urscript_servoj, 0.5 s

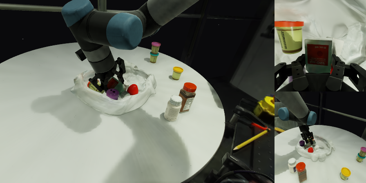R joints -177 -48 92 -127 -114 18, 635 71 46, -8 -42 -90, -20 -88 43, 55. Camera 299 457 383, 42 -70 -57, -80 -58 12
servoj([-3.0806, -0.8388, 1.6076, -2.2213, -1.9957, 0.3060])
rq_move(91)

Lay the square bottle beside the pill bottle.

servoj([-3.0993, -0.8944, 1.5829, -2.1548, -1.9978, 0.2869])
rq_move(211)
